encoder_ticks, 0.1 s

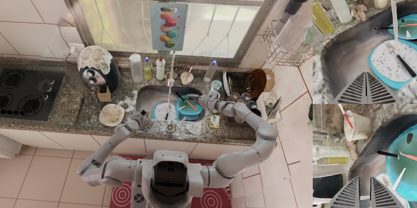R joints 37 -66 -122 -83 159 -31 11, 620 -156 222, 49 71 -49, -28 -41 -87, 25. L joints 60 46 13 -138 -38 62 13, 509 158 152, 71 -23 -67, -50 -83 -24, 0. Camera -115 49 1420, 48 3 -88, 7 -100 1
2470,1299,665,1099,3857,1698,2174,25,2733,2570,2193,479,1618,2751,2200,0

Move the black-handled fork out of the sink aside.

2470,1299,665,1099,3857,1698,2174,26,2582,2478,2238,561,1562,2901,2203,0
